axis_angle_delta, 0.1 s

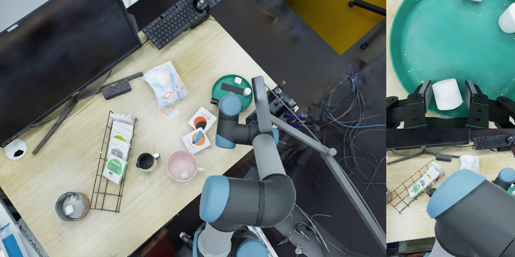R 452 -403 32, 18 -25 -95, -90 -44 -5, 40. Camera 284 3 1372, 14 -17 -98, -74 -67 1

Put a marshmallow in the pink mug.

position: 0.0 0.0 0.0; gripper: 2.8
